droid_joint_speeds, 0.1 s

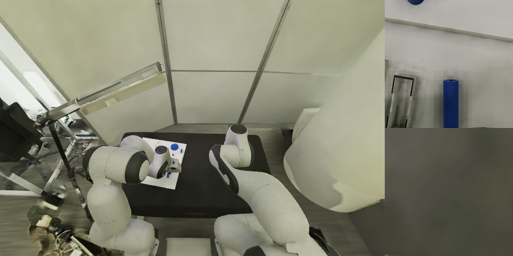R joints 1 -38 1 -159 1 121 45, 332 -240 307, 1 0 -100, 2 -100 0, 78. L joints -9 15 -6 -153 5 166 27, 394 134 58, -1 0 -100, -5 -100 0, 29. Camera -121 -32 1116, 66 -2 -75, -3 -100 0

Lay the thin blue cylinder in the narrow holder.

[0.00, 0.00, 0.00, 0.00, 0.00, 0.00, 0.00, 0.00, -0.05, 0.13, 0.06, 0.04, 0.00, 0.09, 0.00, 0.64]
